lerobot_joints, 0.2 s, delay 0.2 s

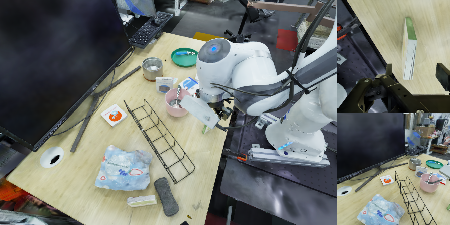R joints -8 -17 29 -160 -3 133 133, 307 68 131, -14 -25 -96, 92 -40 -3, 66. Camera 320 497 684, 23 -53 -82, -92 -39 0
{"j1.pos": -8.3, "j2.pos": -17.2, "j3.pos": 29.3, "j4.pos": -160.3, "j5.pos": -3.1, "j6.pos": 133.4, "j7.pos": 133.4, "grip.pos": 74}

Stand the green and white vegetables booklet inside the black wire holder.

{"j1.pos": -8.2, "j2.pos": -19.1, "j3.pos": 29.7, "j4.pos": -162.4, "j5.pos": -1.8, "j6.pos": 135.6, "j7.pos": 133.7, "grip.pos": 74}
